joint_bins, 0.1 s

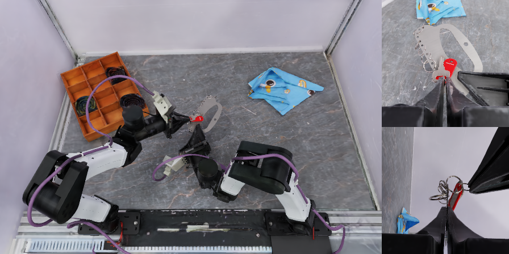R joints 67 120 37 85 46 -101, 290 16 125, 93 36 2, -8 15 99, 2. L joints -26 81 30 43 34 3, 308 52 165, 49 -86 -11, -87 -50 3, 2. Camera -164 2 955, 49 4 -87, 1 -100 -4

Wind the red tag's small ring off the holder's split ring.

128 128 128 128 128 129 0 125 129 141 102 123 134 0
